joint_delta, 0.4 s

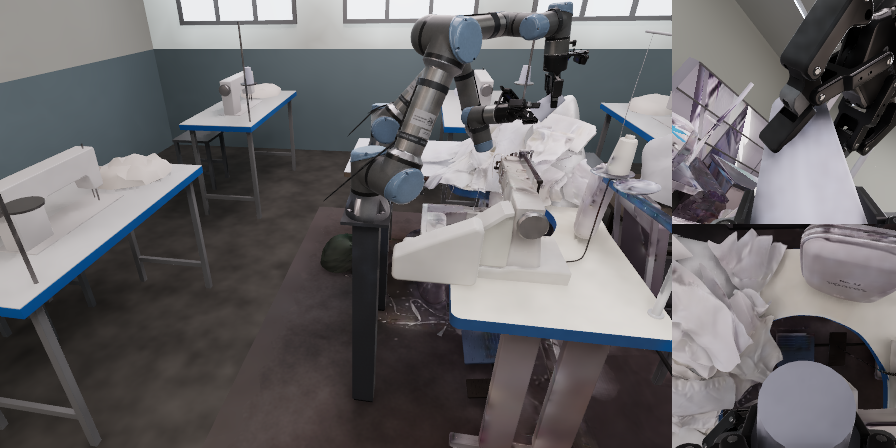R joints -47 -115 -63 -87 85 43, 615 57 441, 11 0 -99, 0 -100 0, 57. L joints -83 -130 -120 91 46 -54, 587 54 417, 75 -61 24, -61 -50 62, 68. Camera 144 -1607 812, -17 86 -48, 98 18 -2

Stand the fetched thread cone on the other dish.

R500498501499500500460 L500497502505499498519
